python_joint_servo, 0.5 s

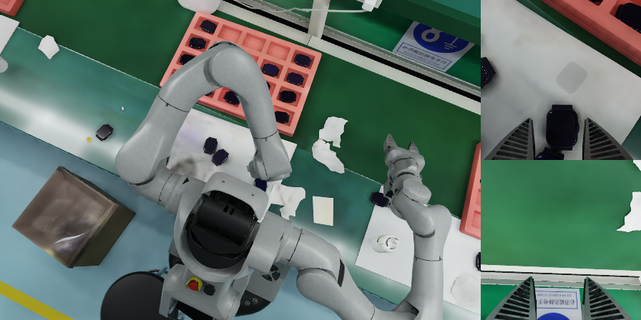R joints -92 -61 52 -138 -71 58 41, 456 -367 173, 71 3 -71, -5 100 0, 61. L joints -67 -9 117 -133 102 -61 10, 237 9 41, 16 14 -98, 62 -78 -1, 63. Camera -70 -63 1392, 21 10 -97, 41 -91 -1
right.servo_j([-1.614, -1.064, 0.900, -2.410, -1.245, 1.017, 0.722])
right.gripper.move(0.061)
left.servo_j([-1.172, -0.151, 2.051, -2.328, 1.776, -1.065, 0.171])
left.gripper.move(0.063)

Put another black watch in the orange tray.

right.gripper.move(0.062)
left.servo_j([-1.133, -0.170, 2.083, -2.310, 1.792, -1.061, 0.136])
left.gripper.move(0.037)
